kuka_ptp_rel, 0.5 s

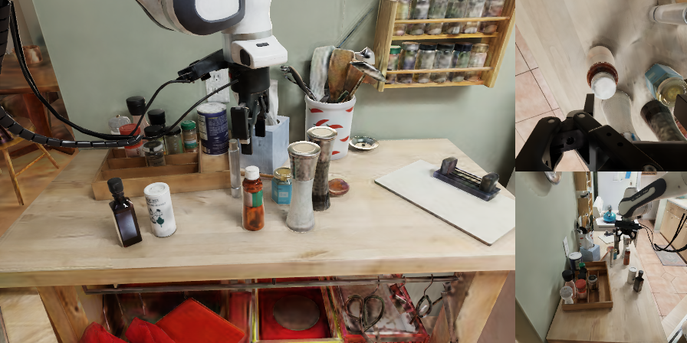R joints -7 6 0 -116 1 126 51, 580 -74 189, 3 -1 -100, 86 50 3, 76. Camera 176 -568 494, 55 66 -50, 76 -65 -3

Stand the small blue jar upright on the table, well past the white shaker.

PTP_REL {A1 1.13, A2 8.70, A3 0.61, A4 10.17, A5 -0.34, A6 -1.56, A7 1.84}
GRIP(81.8)
